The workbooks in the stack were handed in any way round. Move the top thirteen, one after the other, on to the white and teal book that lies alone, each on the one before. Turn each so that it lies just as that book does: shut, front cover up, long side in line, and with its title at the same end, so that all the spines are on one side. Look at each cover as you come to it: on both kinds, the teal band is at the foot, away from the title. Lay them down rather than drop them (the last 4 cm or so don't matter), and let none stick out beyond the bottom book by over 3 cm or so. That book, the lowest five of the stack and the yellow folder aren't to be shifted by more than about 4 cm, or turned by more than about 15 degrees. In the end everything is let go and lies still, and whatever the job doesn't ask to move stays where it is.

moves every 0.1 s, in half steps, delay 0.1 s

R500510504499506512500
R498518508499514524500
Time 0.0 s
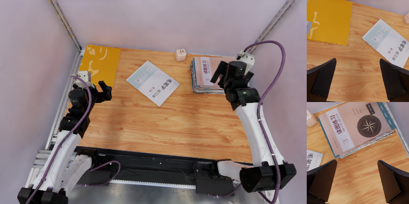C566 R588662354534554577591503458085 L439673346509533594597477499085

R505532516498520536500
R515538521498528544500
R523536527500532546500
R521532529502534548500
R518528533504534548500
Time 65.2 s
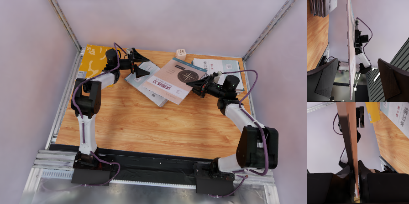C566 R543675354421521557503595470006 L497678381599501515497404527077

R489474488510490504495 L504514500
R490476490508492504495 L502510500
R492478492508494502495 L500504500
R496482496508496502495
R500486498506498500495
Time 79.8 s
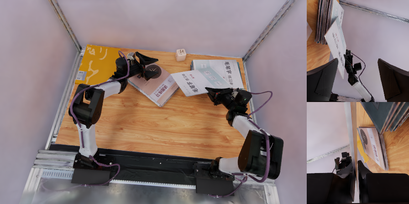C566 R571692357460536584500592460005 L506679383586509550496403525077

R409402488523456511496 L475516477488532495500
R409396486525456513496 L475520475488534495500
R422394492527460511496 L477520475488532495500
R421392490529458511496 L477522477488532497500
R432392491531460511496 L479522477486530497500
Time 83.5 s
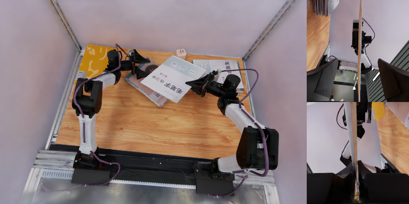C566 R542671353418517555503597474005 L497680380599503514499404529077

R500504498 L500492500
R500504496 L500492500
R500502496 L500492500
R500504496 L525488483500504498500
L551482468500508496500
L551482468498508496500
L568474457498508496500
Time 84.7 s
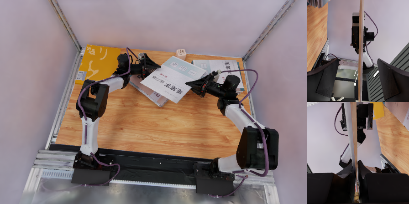C566 R542672353418517555502596473005 L511678371600502509499404529070

L508486498498498498460
L508484496498500498460
L506484496498500498466
L506484496498500498476
L506486494498500498490
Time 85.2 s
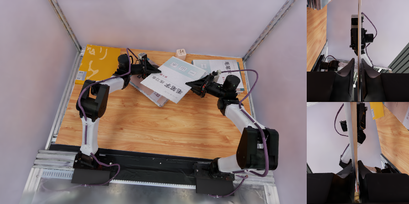C566 R542672353418518555502596472005 L512678372599501511498404529005

R500494502 L506488494
R500494502 L506490494
R500496502 L506490496
R504496500502500500521 L506490496
R506496498502500500521 L506492496
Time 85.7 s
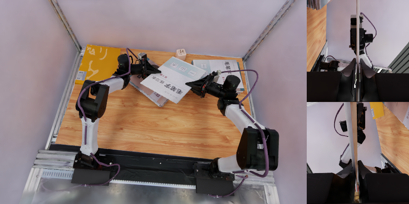C566 R542672352418517555502596473006 L512678372599501511498404529005

R529492481502498500538 L504492496
R552494462498498498522 L496492500
R554502462494500498515 L488494507
R564512451490500498517 L485498517508484504496
R562524443484498501516 L487504523510470508496
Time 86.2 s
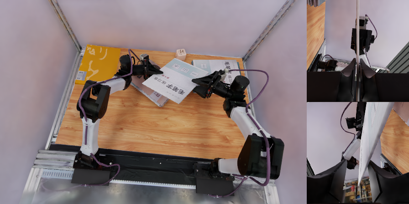C566 R548664348418513556503598481049 L514677370599501510498405532005

R550532454482496501511 L487508523510470510496
R539546484474508499500 L483514523511462514496
R525558513466516496500 L479520521511456516496
R532572543458528492506 L473532515509448518496
R545578566455536488506 L471532517511444520496
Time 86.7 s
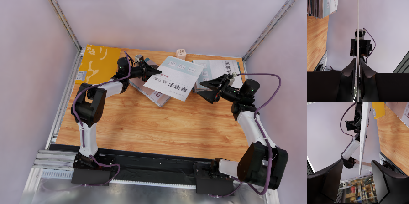C566 R555666345421518559503597475061 L510679371594508532498404529005

R541566560463530490500 L477522521513458515496
R549576562463532488500 L481520521513460515496
R555582562461534486500 L483520519513460515496
R553574556467530487500 L485520513511464514496
R561580557465532486506 L482516511513462515496
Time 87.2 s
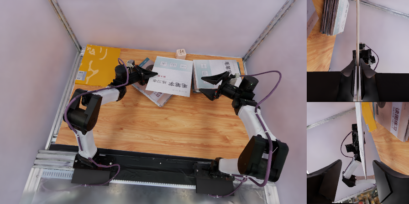C566 R561672354431530566504593463065 L506683372583515554499404528005

R566588553463532484506 L479510513517458515496
R558580545465528486505 L479508513517464513496
R566586543463530484500 L477508513517462515496
R570594537461532482500 L475504517519458515496
R561584529465526486500 L479498515519464513496
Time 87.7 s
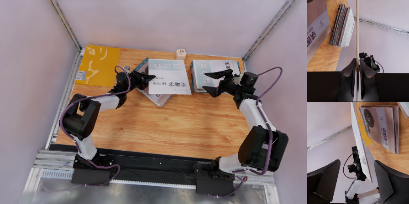C566 R570680364446544572504587450071 L502689371566523572503404528005

R569592527463528484507 L479494515521462513496
R573596523461530482507 L475492517523458513496
R563584517465524484505 L479490515521464511496
R571590513461526482500 L477490515521460511496
R576596509459528480500 L473486517523456513496
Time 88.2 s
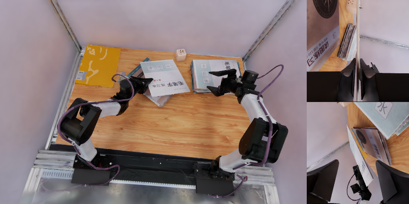C566 R579689369460557572504580440077 L498693370547527584507404527005

R566586503463524482500 L477482515520464509496
R570592495461524482506 L475484515521462511496
R570592489459524482506 L473482517521462511496
R568586489461522482505 L475482515520462509496
R565584485461522482500 L476484511518462509496
